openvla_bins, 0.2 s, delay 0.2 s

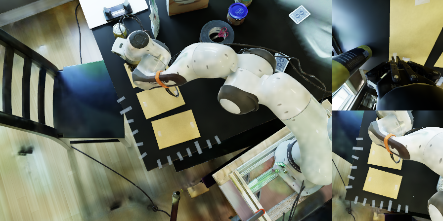R -167 -209 1459, -21 12 97, 40 91 -3, 13. Camera 1383, -1 -25 -97

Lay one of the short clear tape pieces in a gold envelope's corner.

128 128 128 128 128 128 9
